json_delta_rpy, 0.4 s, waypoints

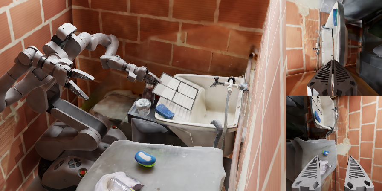R 328 -344 292, 94 -2 -35, 35 -3 94, 119. L 510 227 22, 96 -1 -29, -29 0 -96, 4. Camera 983 -1406 1088, -28 78 -56, 94 34 0

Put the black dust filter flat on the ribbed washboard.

{"left": {"position": {"x": -10.1, "y": -0.3, "z": -9.1}, "rotation": {"roll": 0.0, "pitch": -0.4, "yaw": 0.0}, "grip": 0.00}}
